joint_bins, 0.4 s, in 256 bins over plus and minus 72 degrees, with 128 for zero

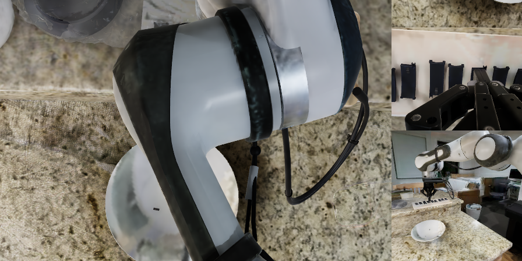R joints 9 43 8 -62 -5 106 17, 733 187 160, 0 0 -100, 1 100 0, 2. Camera 554 222 803, 12 1 -99, 3 -100 -1

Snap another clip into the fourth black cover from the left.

128 128 128 127 128 130 128 3
